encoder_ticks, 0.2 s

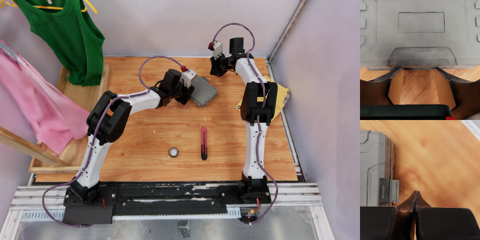R joints 1 141 122 -32 -33 -34, 592 -215 61, 51 55 -66, 73 -69 -2, 0. L joints -38 134 94 6 8 5, 471 -80 34, 57 -60 -57, -72 -69 0, 50. Camera -101 -30 844, 47 -2 -88, -1 -100 2
2061,3656,3434,1680,1674,1665,0,1617,3568,3114,2111,2134,2106,50

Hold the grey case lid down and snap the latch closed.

2061,3656,3434,1680,1674,1665,0,1617,3566,3113,2116,2137,2106,50
